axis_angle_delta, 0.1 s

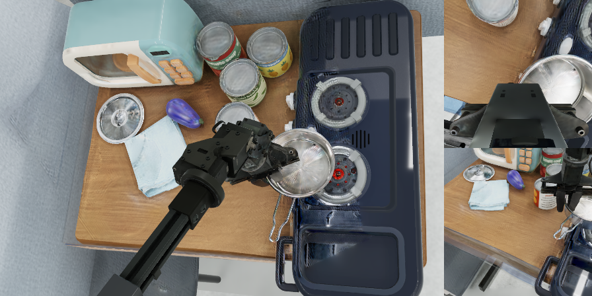R 297 -99 99, 0 -1 -100, 35 -94 1, 8. Camera 146 -253 742, 27 32 -91, 8 -95 -31

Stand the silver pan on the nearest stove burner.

position: -0.5 -2.5 -0.2; rotation: 0.05 0.08 1.00 4.6; gripper: 0.0
